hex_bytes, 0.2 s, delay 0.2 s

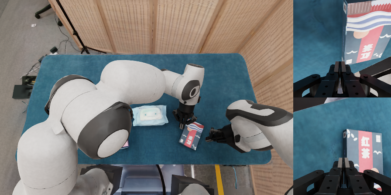R 306 795 91, -51 85 -13, -81 -42 40, 1. L 174 793 161, -7 79 -61, 86 -26 -43, 1. Camera 867, -2 93 38, 100 2 0

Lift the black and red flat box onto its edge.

7D47E68788087FE804FFF84A7F48717FE7FE802FF3
